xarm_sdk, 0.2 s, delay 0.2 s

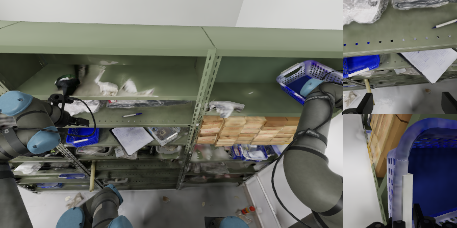R 538 -908 924, 53 -42 -73, 82 45 34, 13. L 373 406 811, 49 -1 -87, -1 -100 0, 88. Camera -61 -56 1361, 70 0 -72, 4 -100 3
right.set_servo_cartesian([538.1, -907.7, 923.6, 155.4, 36.2, 103.7])
right.set_gripper_position(124)
left.set_servo_cartesian([373.2, 406.0, 810.9, 179.8, -29.3, -0.5])
left.set_gripper_position(850)

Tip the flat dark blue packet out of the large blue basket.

right.set_servo_cartesian([538.7, -910.0, 900.4, 155.9, 43.1, 102.9])
right.set_gripper_position(0)
